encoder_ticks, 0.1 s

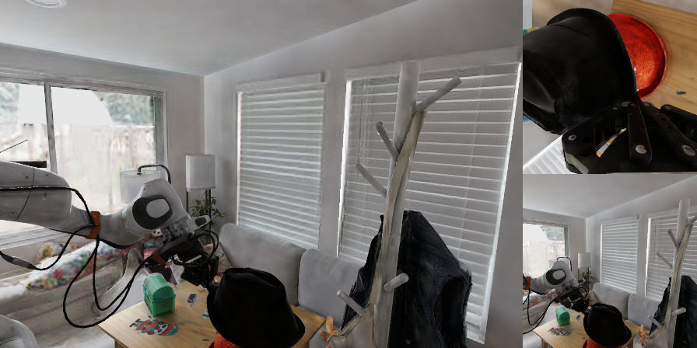R joints 0 -33 3 -144 -32 122 -8, 439 -79 206, 25 -46 -85, -37 77 -53, 0. Camera -58 -730 650, 72 68 -14, 69 -72 3
2043,1670,2083,414,1681,3440,1956,0

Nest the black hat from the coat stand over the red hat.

2055,1645,2066,391,1704,3454,1939,0
